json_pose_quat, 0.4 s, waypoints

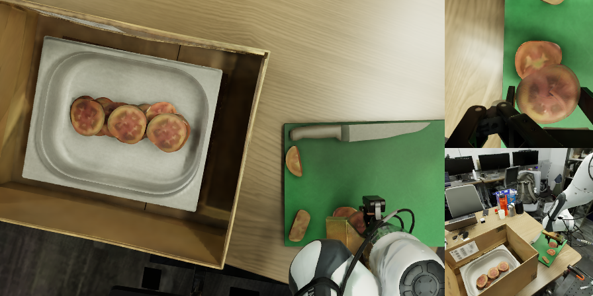R 412 -155 81, -3 7 -100, 98 21 -1, 68. Camera 670 83 1256, -13 4 -99, 15 -99 -6
{"arm": {"position": [0.412, -0.155, 0.081], "rotation": [0.033, -0.628, -0.777, -0.017], "gripper": 0.068}}

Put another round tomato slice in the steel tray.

{"arm": {"position": [0.417, -0.095, 0.245], "rotation": [0.030, -0.642, -0.766, -0.018]}}
